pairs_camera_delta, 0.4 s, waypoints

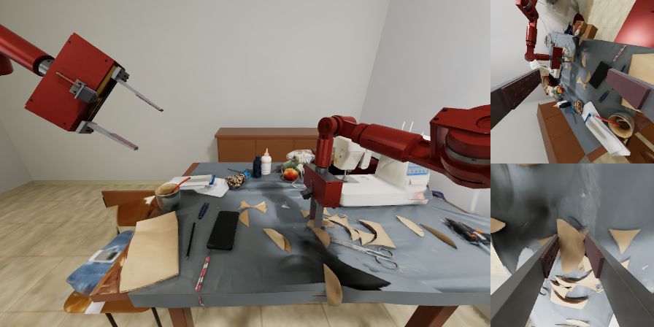R 230 185 549, 1 96 28, 1 -28 96, 35. L -222 -81 364, 80 53 27, -55 83 0, 94. Base. Camera 426, 0 -92 -38

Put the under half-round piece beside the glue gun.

R: position x=-2 y=-3 z=-2 rotation rx=+0.0 ry=+0.5 rz=+0.8 grip=-10 | L: position x=+0 y=+0 z=+0 rotation rx=+0.0 ry=+0.0 rz=+0.0 | base forward=+0 left=+0 turn_left=+0.0
